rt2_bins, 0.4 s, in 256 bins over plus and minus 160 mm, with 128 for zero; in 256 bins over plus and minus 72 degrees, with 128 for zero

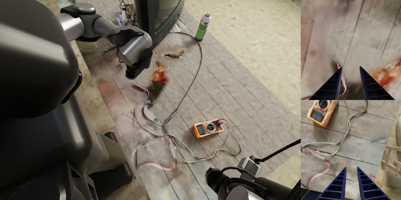R 335 -381 165, 25 7 -97, 27 -96 0, 25. L 330 203 58, 3 29 -96, 94 31 12, 40. Camera 171 -216 712, 21 35 -91, 86 -51 0

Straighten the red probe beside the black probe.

0 127 123 130 128 127 128 191 119 101 118 121 138 147 171
